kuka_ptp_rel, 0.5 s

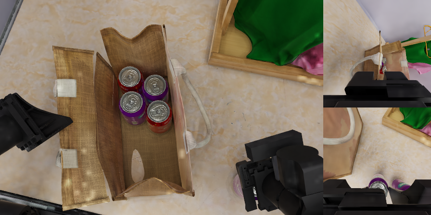R joints 26 63 52 -51 -1 -2, 201 -203 127, 39 22 -89, 49 -87 0, 63. L joints 2 43 43 -37 25 -48, 231 214 208, 75 -38 -54, 24 -60 76, 2. Camera 147 -3 762, 27 6 -96, 22 -98 0

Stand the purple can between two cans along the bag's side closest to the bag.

R: PTP_REL {A1 0.01, A2 -0.30, A3 -3.36, A4 2.87, A5 -0.01, A6 0.01}
R: GRIP(22.3)
L: GRIP(0.0)
